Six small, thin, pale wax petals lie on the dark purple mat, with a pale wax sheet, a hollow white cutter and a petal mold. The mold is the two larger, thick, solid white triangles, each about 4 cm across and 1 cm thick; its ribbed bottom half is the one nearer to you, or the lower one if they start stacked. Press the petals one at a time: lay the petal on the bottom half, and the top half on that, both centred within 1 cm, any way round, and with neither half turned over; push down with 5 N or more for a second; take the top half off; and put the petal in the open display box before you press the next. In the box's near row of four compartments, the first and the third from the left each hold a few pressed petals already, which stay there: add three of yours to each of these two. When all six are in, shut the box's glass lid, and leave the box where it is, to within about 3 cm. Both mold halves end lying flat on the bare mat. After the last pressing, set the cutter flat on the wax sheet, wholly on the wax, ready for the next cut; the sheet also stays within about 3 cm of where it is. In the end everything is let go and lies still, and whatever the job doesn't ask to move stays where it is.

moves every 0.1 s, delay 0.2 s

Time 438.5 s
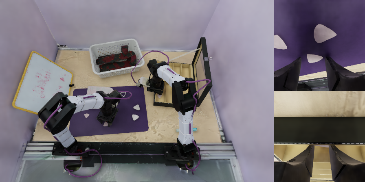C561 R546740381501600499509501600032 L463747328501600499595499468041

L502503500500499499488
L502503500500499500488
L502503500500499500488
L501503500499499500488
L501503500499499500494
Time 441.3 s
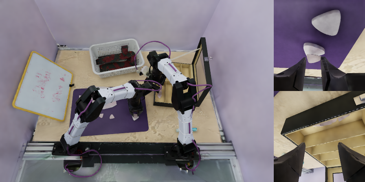C561 R544728381501600499551501586061 L507741341501600499597500522026

R499497500500511500500 L498492499500497502500
R500497501500507500500 L498492499500497502500
R500497502500504500500 L499492500
R500496502 L500493501
R500497502 L500495501
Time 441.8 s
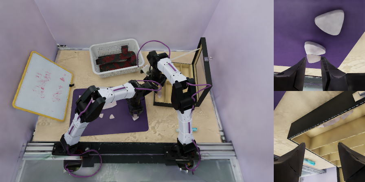C561 R543728380501600498563501578061 L507740340499600498597501526026

R500497502 L499498501
hold
L500499502
L500499502
L501499501
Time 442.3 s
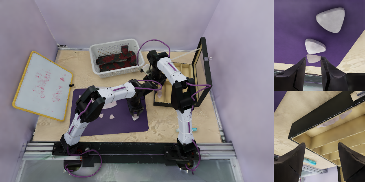C561 R542727380501600498564500577061 L507739340498600498596502527026

L501499501
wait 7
L501503500
L501507499
L500510499
L499513498
L497514497
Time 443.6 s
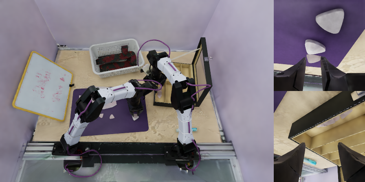C561 R542727380501600498564501577061 L507739341499600499596502527026

L497513497
L497511497
L497511497
L496511496
L495511496
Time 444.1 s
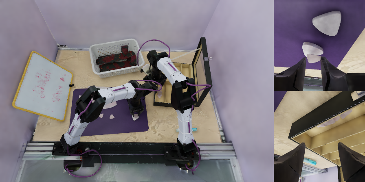C561 R542727380501600498564501577061 L508741341500600500596500527026

L495510495
L495510495
L495509496498500502514
L497507498499500501512
L498505499499500501510
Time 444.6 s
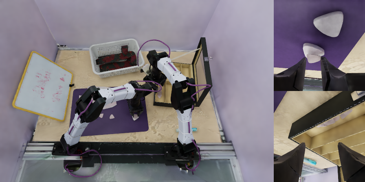C561 R542727380501600498564501577061 L507742340499600499596501527027

L499503500
hold
hold
L500495500
L501488501
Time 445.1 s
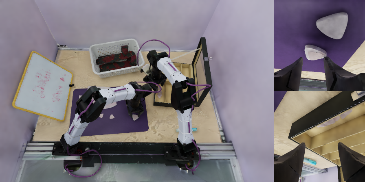C561 R542727380501600498564501577061 L506743340498600499596502527038

L501482501
L502477501
L495474501500497499500
L487472500500494499500
R494500495500503500500 L468472499500491499500
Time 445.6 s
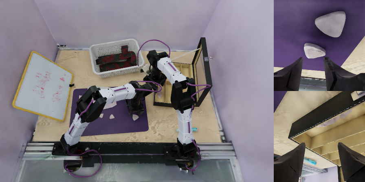C561 R542727380501600498564501577061 L507742340498600499596502527038

R487500491500506500500 L451471499501489499500
R473501482500513500500 L435473500501487498507
R460501472500518500500 L433476505502485497506
R448505463500523500500 L434481505503485496505
R443507457500528500500 L435485504503486496500
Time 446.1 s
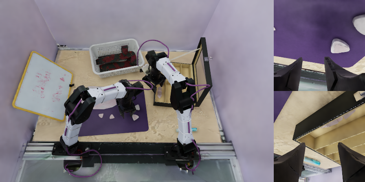C561 R539727379501600498569501573061 L491737337496600496593506536041

R444509459501531500500 L440488503503489497500
R446510462502534500500 L444488504503491497500
R453515468503533501500 L460490504503494497500
R459522471503532501500 L471493502503495498500
R473521481502527501500 L485495501502498498500
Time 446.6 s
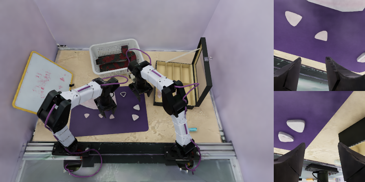C561 R517733364503600496585500552061 L466733337497600496584505554044

R484517490502522501500 L493496501
R493509497502516501500 L497495502
R498507497501510500500 L498495502
R502505496500506499500 L498495502
R503504496500504498500 L498495502
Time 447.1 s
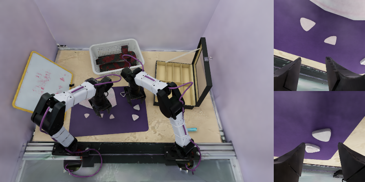C561 R507739358500600498596500529061 L461733337498600496583504556044

R505504495500503498500 L498495501
R505504495 L499496501
R505503496
R502499498
R500497501
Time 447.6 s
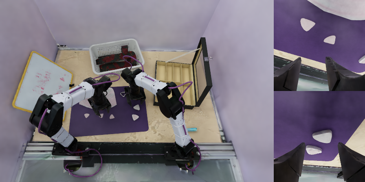C561 R508740357501600497597499525061 L460731338499600499583502556044

R500496501
R500496501
R500496500
R500496500
R500496501
R500496501
R500497501
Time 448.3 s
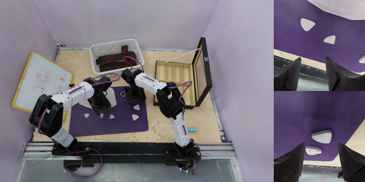C561 R508741357501600497597499524061 L460731338499600499583502556044

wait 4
R499503501
R499505501
R498508501
R499511501
R499513501
R500516500
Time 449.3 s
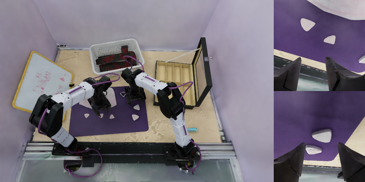C561 R508740357501600499597499524061 L460731338499600499583502556044

R500517500
R501518499
R501516499
R501515499
R501513499
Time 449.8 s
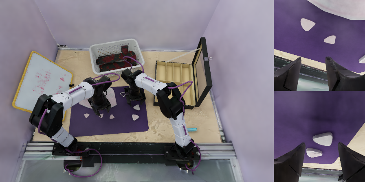C561 R507742358500600500597500524061 L460731338499600499583502556044

R501512499
R502512498497499498500
R502512498497499498500
R502512498497499498500
R501511498
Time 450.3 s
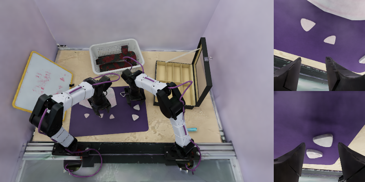C561 R507742358500600500597500524061 L460731338499600498583502556044

R500506499
hold
R499498501
R499498501
R499498501
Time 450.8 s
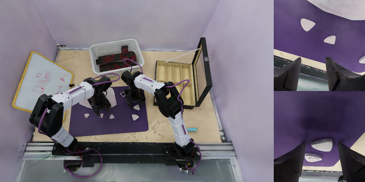C561 R508746357502600497597499525061 L460731338499600498583502556044

R499498501
R499498501
R499498501
R499498501
R499498501
R499498501
R499498501
R499498501
R499498501
R499498501
R499498501
R499498501
R499499501501500501464
R499499501501500501464
R499499501501500501474
R500499500500500500488
R500499500500500500488
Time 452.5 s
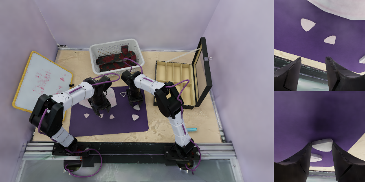C561 R507745357501600498597499525038 L460731338499600498583502556044

R500499500500500500488
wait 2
R500493500
R500487500
R500481501
R501477500
R501476488500501500490
R500475478500502500490
R498480460
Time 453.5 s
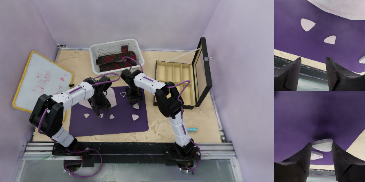C561 R506743358501600499597500525038 L460731338499600498583502556044

R497489444498504499490
R498502446497505498490
R497511459498506498490
R498511480499507499490
R500509491500506500490
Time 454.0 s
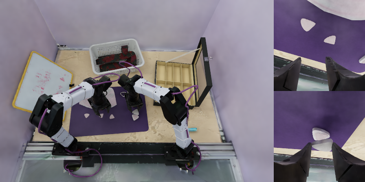C561 R505736344501600499596500527038 L460731338499600498583502556044

R501504496500505500490
R502503496500504500490
R503503495499503499490
R503503495
R503502495
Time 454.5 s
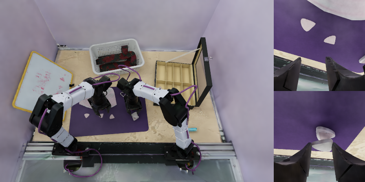C561 R504738341501600499597500523038 L460731338499600498583502556044

R502501497
R501500498
hold
hold
R499504499500498500490
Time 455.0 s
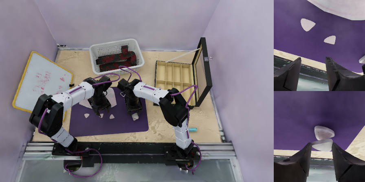C561 R505739340502600498598499521038 L460731338499600498583502556044

R498510499500496500490
R498512499500496500490
R499513500500496500490
R500511501500497500490
R500509501500497500490
R500508501499497499490
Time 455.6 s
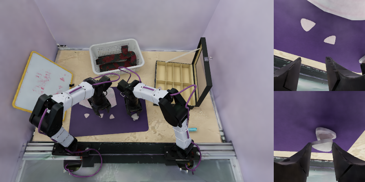C561 R505740340501600499598500522038 L460731338499600498583502556044

R500507501499497499490
R501506501499497499490
R501506501499497499490
R501506500
R501506500
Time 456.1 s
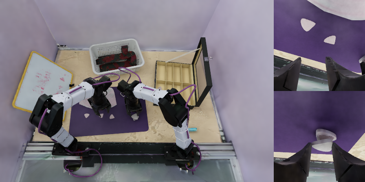C561 R505741340500600499597500522038 L460731338499600498583502556044

R501509500
R501512500
R500512500
R501512500
R501514499
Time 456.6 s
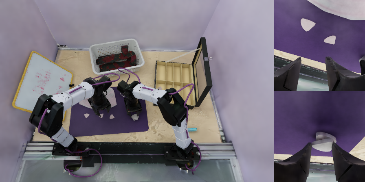C561 R505743340501600499597499525038 L460731338499600498583502556044

R501516499
R501516499
R501515499
R501515499
R501515499
R501515499
R501515499
R501515499
R501515499
R501515499
R501515499
R501515499
R501515499
R501515499
R501515499
R501515499
R501515499
R501515499
R501515499
R501515499
R501515499
R501510499
R501505499
R501500499
R501495500
R502489503
R502483506
R504480522
R507479537
R511490546
R516503545
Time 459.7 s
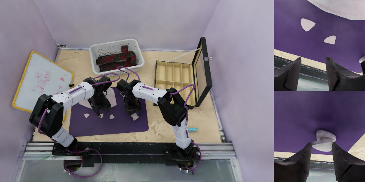C561 R504740343500600499597500526038 L460731338499600498583502556044

R514512528498500498490
R508515514498499498490
R503511506
R500508504
R500506504
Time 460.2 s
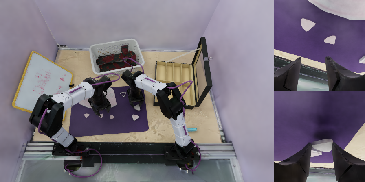C561 R508743356501600498597499524038 L460731338499600498583502556044

R500506503
R501506502
R502507500
R503506499
R503505499
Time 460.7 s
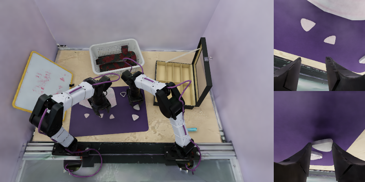C561 R507744357500600499597500525038 L460731338499600498583502556044

R504504499499501499517
R504503499499501499517
R504503499499501499515
R503503499
R502503499
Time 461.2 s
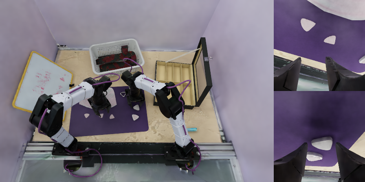C561 R507745357500600499597500525053 L460731338499600498583502556044

R501502499
hold
R500492500
R500485501
R500478501
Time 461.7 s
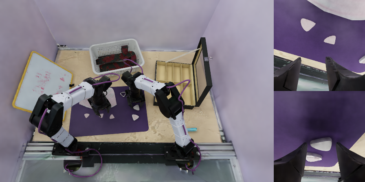C561 R508746356501600498597499525053 L460731338499600498583502556044

R499472502
R496466494502499501500
R494464486503498501500
R494470469503497500500
R492476455504496500500
R494487457503497500480
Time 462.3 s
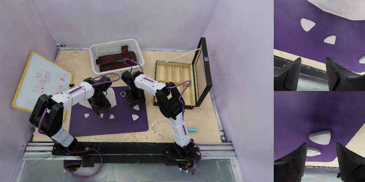C561 R508742354503600496597498526053 L460731338499600498583502556044

R494496470504499500479
R494497491505501502485
R496495502506503502500
R496490507506503503500
R497488507506503502500
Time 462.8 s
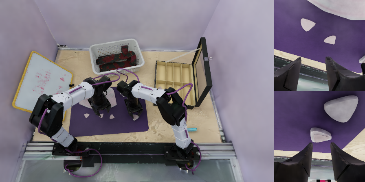C561 R507742339506600494594496533033 L460731338499600498583502556044

R498487506505502502500
R498487505504502502500
R499488505504502502500
R499491503503501501500
R499495502
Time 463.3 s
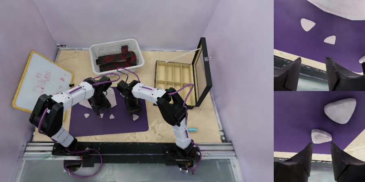C561 R507741340504600497595497531033 L460731338499600498583502556044

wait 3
R501506499
R501509498
R502512498
R502515498
R502516498
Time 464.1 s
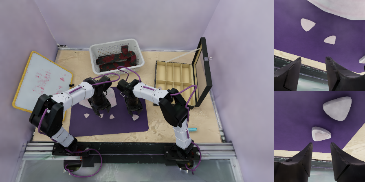C561 R506739341503600500595497530033 L460731338499600498583502556044

R501514499
R501512499
R502511498
R502511498
R502511498
